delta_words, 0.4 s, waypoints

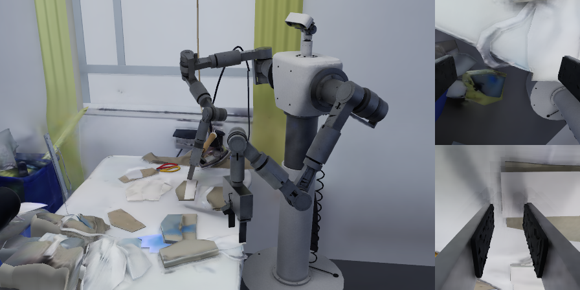R -128 841 1883, -26 96 0, -3 0 -100, 24. L 66 785 1296, 1 100 0, -31 1 95, 94. Camera 872, 0 34 94, 100 0 0

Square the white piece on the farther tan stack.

R right 9 near 1 open 1 L right 1 down 2 away 1 tipaway 0
